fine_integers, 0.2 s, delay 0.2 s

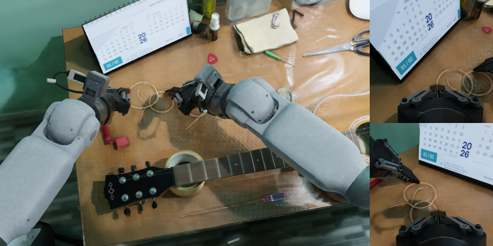R 582 18 9, 47 53 -71, 74 -67 0, 2. L 603 114 9, 51 -35 -78, -57 -82 0, 2. Camera 138 47 1092, 31 -5 -95, -16 -99 0
58211,1824,870,-24167,-10802,-9991,218,60269,11402,854,26663,-8341,9273,229

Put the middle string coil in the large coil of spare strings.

55432,420,1290,-24162,-10777,-10020,0,60269,11402,854,26657,-8268,9293,0
